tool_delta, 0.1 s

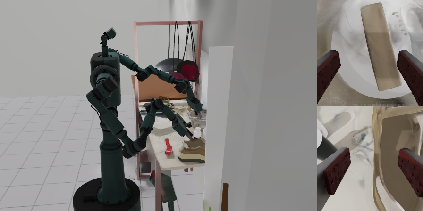R 190 732 1471, 67 74 0, -2 2 -100, 47. L 292 775 1911, 37 92 13, 34 -1 -94, 55. Camera 855, 0 34 94, 100 0 0

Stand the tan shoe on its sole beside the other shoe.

R498500525498500500498 L503501494500500500501
